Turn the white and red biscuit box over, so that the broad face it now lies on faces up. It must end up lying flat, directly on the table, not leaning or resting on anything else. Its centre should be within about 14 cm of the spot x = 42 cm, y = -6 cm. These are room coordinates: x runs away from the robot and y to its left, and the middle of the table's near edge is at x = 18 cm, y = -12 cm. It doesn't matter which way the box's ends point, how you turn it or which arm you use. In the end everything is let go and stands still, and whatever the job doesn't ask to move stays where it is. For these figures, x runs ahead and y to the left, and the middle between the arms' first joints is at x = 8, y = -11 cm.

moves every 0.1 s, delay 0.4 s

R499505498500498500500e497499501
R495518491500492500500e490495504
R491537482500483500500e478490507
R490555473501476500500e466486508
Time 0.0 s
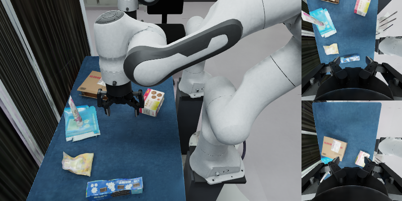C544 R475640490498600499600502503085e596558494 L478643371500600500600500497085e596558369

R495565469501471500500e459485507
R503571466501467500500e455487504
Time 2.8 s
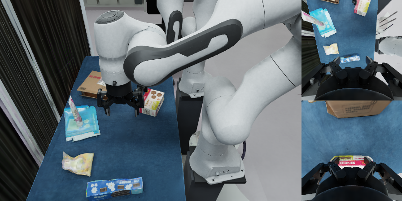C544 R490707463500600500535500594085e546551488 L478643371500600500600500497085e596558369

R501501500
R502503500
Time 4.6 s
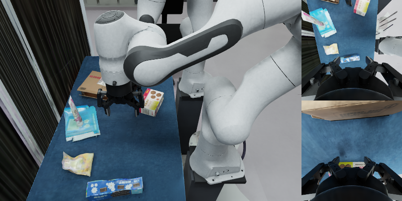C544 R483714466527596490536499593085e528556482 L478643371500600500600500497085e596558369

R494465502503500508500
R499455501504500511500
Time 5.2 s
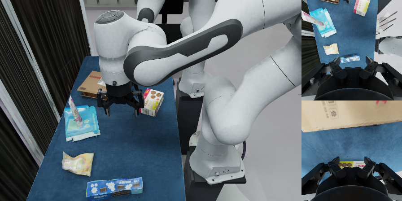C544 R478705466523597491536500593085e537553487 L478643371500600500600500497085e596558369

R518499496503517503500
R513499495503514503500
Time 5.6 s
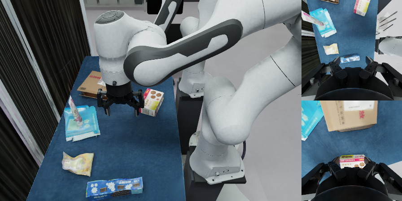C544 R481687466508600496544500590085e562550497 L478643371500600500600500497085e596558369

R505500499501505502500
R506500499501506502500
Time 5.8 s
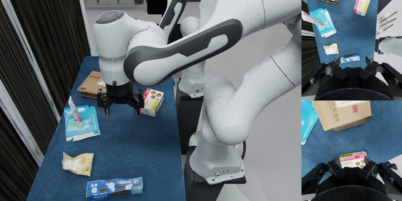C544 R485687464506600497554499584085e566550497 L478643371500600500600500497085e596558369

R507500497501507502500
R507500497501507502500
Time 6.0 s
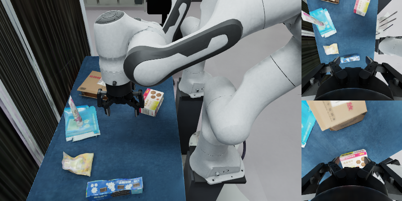C544 R487687464504600498559499580085e569550498 L478643371500600500600500497085e596558369

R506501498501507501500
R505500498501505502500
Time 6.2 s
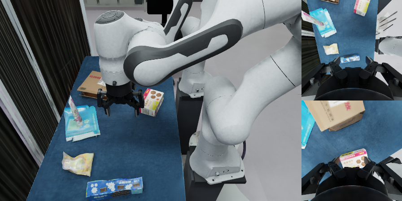C544 R488687464503600499562499578085e571551498 L478643371500600500600500497085e596558369

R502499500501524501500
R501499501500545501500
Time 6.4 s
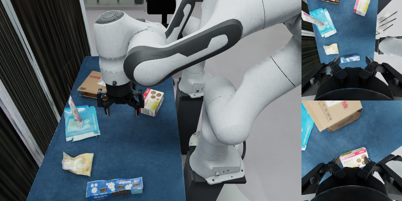C544 R489687463502600499566500575085e572551498 L478643371500600500600500497085e596558369

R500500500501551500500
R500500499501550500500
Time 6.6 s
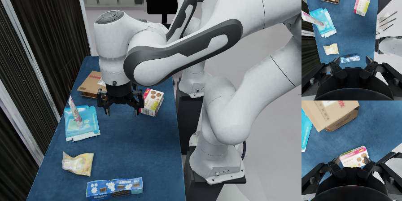C544 R490688462501600500570499572085e574551498 L478643371500600500600500497085e596558369

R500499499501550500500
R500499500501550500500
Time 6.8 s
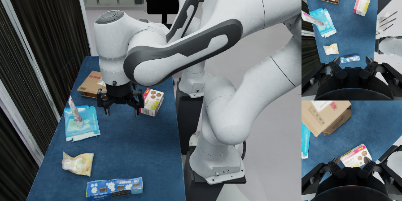C544 R491688462501600499585500553085e575551497 L478643371500600500600500497085e596558369

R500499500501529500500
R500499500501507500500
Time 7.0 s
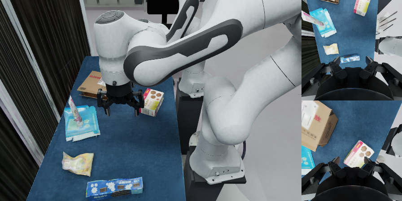C544 R491688462501600499599500517085e576551494 L478643371500600500600500497085e596558369

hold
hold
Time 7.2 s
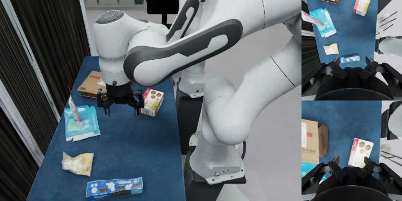C544 R491688462501600499598499479085e577552492 L478643371500600500600500497085e596558369

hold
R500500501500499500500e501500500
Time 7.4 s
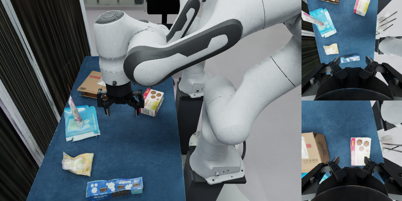C544 R491688462500600500593500464085e578552490 L478643371500600500600500497085e596558369

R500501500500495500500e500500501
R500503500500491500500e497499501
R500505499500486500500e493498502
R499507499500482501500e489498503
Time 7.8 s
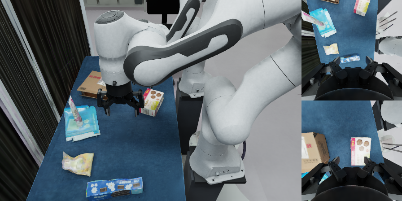C544 R491688462501600500593499464085e578552490 L478643371500600500600500497085e596558369

R499508499499479501500e487497504
R500509500499476500500e485497503
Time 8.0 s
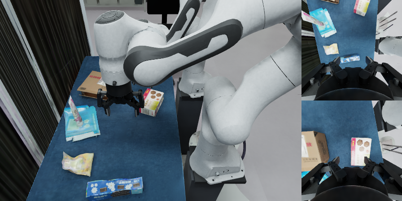C544 R491688462501600500595499469085e577552490 L478643371500600500600500497085e596558369

R500510500500474500500e483497503
R499511499500473500500e481497502
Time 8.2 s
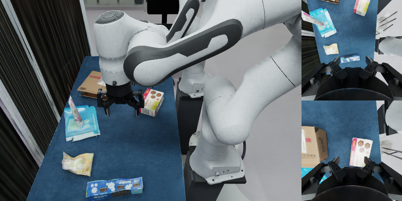C544 R491689462501600500598499480085e576551490 L478643371500600500600500497085e596558369

R500512499500471500500e481498501
R500512500500470500500e481498501
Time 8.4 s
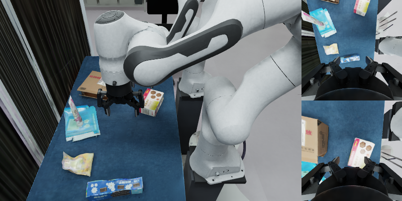C544 R491690462500600500600500497085e574551491 L478643371500600500600500497085e596558369

R500511500500471501500e482499501
R501512500499471501500e483499501
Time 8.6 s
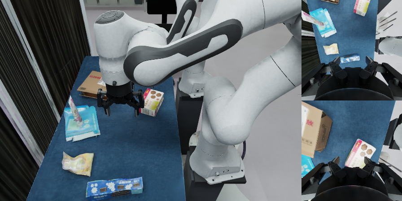C544 R491692462500600500599500516085e571550491 L478643371500600500600500497085e596558369

R502512500499472500500e483499499
R501511500500473500500e483500498
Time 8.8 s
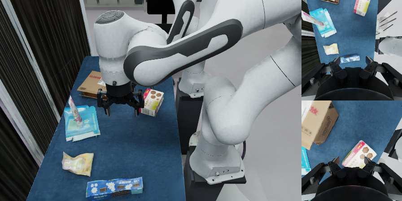C544 R491694462501600500593499538085e567550492 L478643371500600500600500497085e596558369

R500510499500475500500e484500498
R501509500500478501500e486500499
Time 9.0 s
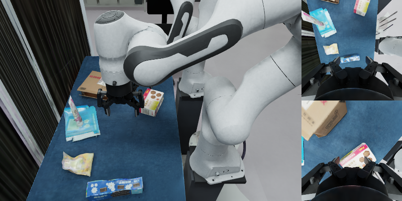C544 R491696462500600500582500557085e564550492 L478643371500600500600500497085e596558369

R501508501500481500500e488500499
R501506500500485500500e491500499
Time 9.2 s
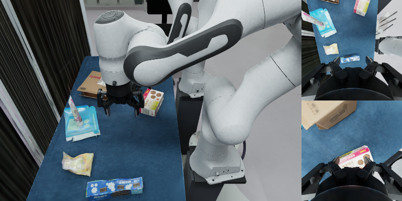C544 R492699462500600500569500573085e561550492 L478643371500600500600500497085e596558369

R500505499500489500500e492500498
R500504499500493501500e494500498
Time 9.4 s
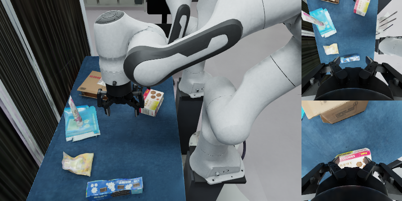C544 R492700462500600500555500584085e558550491 L478643371500600500600500497085e596558369

R500502500e497500499
hold
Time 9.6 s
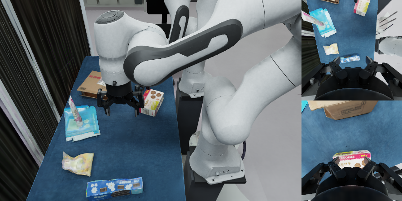C544 R492702462500600500543500590085e556550491 L478643371500600500600500497085e596558369

hold
hold
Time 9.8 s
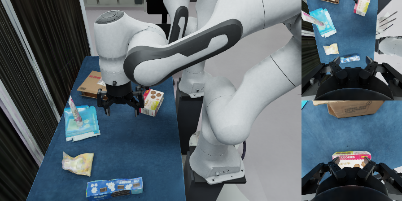C544 R492703462500600500537500593085e555550491 L478643371500600500600500497085e596558369

hold
R499502500
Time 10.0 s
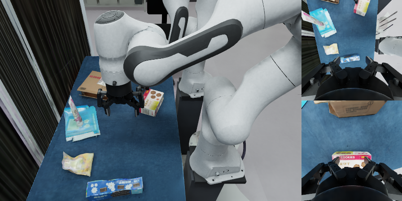C544 R492703462500600500536500593085e554550491 L478643371500600500600500497085e596558369

R498505501
R496507501
R495507501
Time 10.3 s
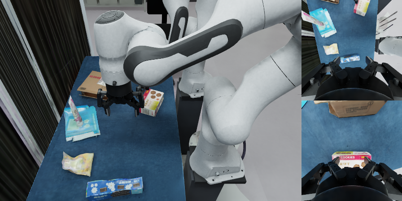C544 R492703462500600500536500593085e554550491 L478643371500600500600500497085e596558369

R495506501
R496506502
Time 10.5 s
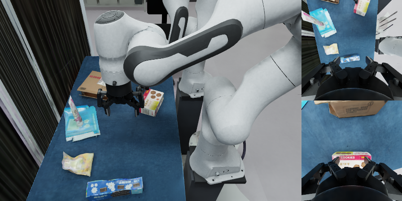C544 R492703462500600500536500593085e554550490 L478643371500600500600500497085e596558369

R497506501
R498506500
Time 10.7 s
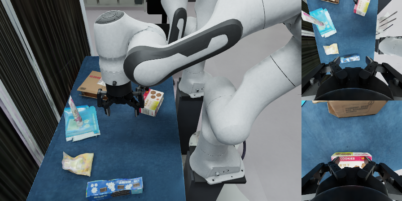C544 R491704462500600500536500593085e551550490 L478643371500600500600500497085e596558369

R500505500
R500500500
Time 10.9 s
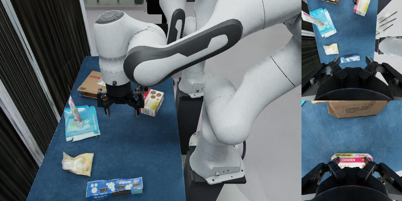C544 R490705462500600500536500593085e549550489 L478643371500600500600500497085e596558369

R500500500
hold
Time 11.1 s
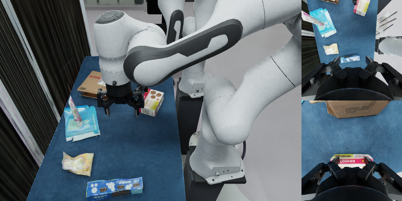C544 R490706462500600500536500593085e548551488 L478643371500600500600500497085e596558369

hold
hold
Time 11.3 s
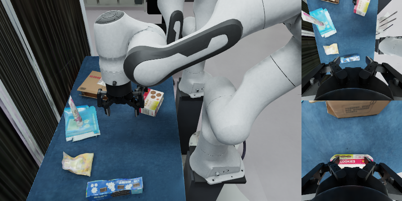C544 R490707462500600500536500593085e547551488 L478643371500600500600500497085e596558369

R500503501
R499505501
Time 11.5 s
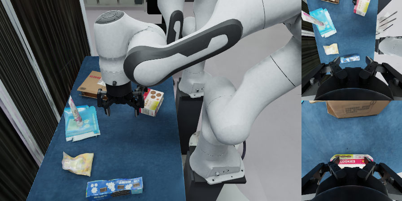C544 R490707462500600500536500593085e547551488 L478643371500600500600500497085e596558369

R499505501
R499503501
R500503501
R500503501
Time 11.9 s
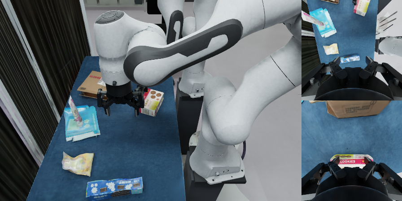C544 R490707462500600500536500593085e547551488 L478643371500600500600500497085e596558369

R500503501
R500503501
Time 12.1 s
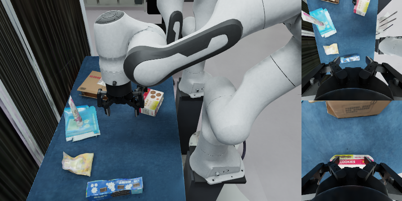C544 R490707462500600500535500593085e546551487 L478643371500600500600500497085e596558369

R500503501
R500503501
R497503502500501498500
R494504503499501496500
R493504504499501496500
R494504503499500496500
R495504503499500496500
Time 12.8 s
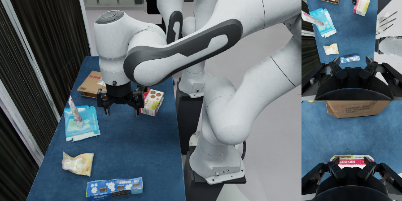C544 R489707463500600500536500593085e546551487 L478643371500600500600500497085e596558369

R495504503498500495500
R495504503498500496500
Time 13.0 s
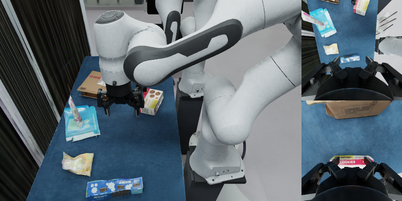C544 R488708463502600499536500593085e545551487 L478643371500600500600500497085e596558369

R498503501
R501502500
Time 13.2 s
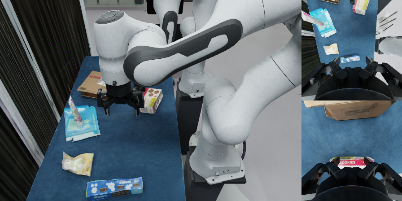C544 R487708464504600499536500593085e543552487 L478643371500600500600500497085e596558369

R501502500
R501502500
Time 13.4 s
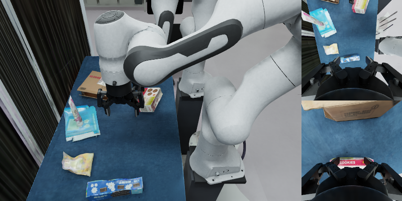C544 R485708464507600497536500593085e542552486 L478643371500600500600500497085e596558369

R501502500
R501502500
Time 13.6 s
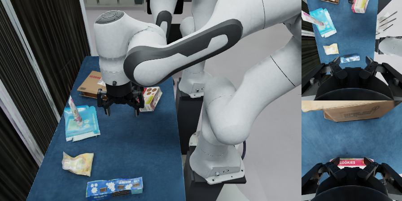C544 R485708464508600497536500593085e541552486 L478643371500600500600500497085e596558369

R501502500
R501502500
R498505501499500497500
R494507503498500493500
R493510503497500491500
R494511503497500491500
R499510500497500492500
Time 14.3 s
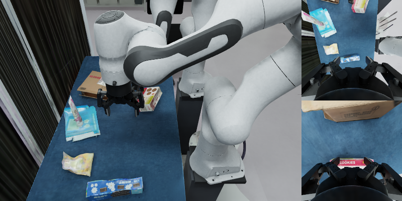C544 R485708464509600497536500593085e540552486 L478643371500600500600500497085e596558369

R501510499497500492500
R500509499497500493500
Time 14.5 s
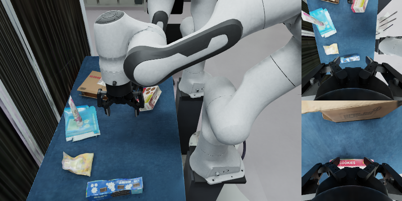C544 R483710465514599495536500593085e538553485 L478643371500600500600500497085e596558369

R500509499497500493500
R497503499497500495500
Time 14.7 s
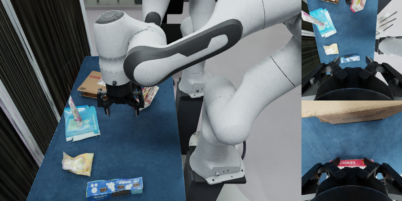C544 R482712466519598493536500593085e533554484 L478643371500600500600500497085e596558369

R493498500498500497500
R491487502500500501500
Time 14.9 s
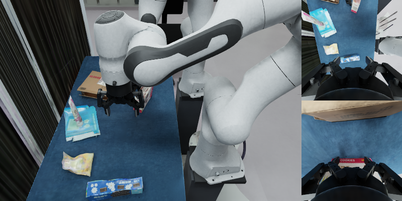C544 R483713466525597491536499593085e530556484 L478643371500600500600500497085e596558369

R492480503501500503500
R494465502503500508500
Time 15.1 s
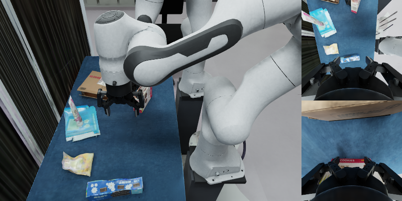C544 R483715466529595490536499593085e527557483 L478643371500600500600500497085e596558369

R498456501504500511500
R503448500505500513500
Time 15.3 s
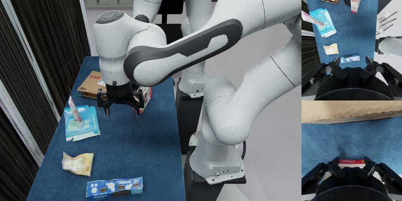C544 R481714466530595489536500593085e527557484 L478643371500600500600500497085e596558369

R507448500505501513500
R512466498505509508500
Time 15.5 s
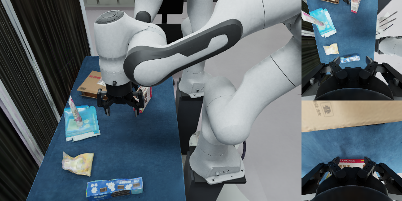C544 R479709467527596490536500593085e532555485 L478643371500600500600500497085e596558369

R517484495504516505500
R517499494503517503500
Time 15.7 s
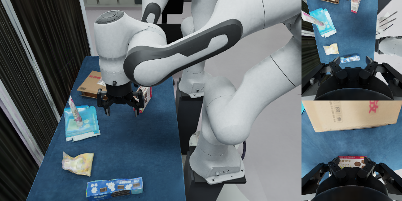C544 R478699467518598493536500593085e544552490 L478643371500600500600500497085e596558369

R514499494502514503500
R512498496502511502500
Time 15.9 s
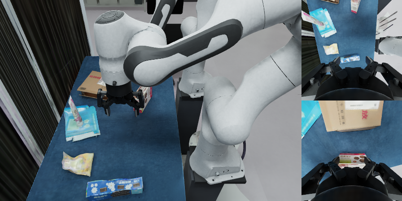C544 R479689466509599495538501592085e557550494 L478643371500600500600500497085e596558369

R507499498501506501500
R505500498501505501500
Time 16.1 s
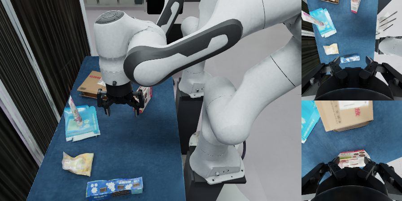C544 R483687465506600497550499587085e565550496 L478643371500600500600500497085e596558369

R506501498500507502500
R507501496501507502500
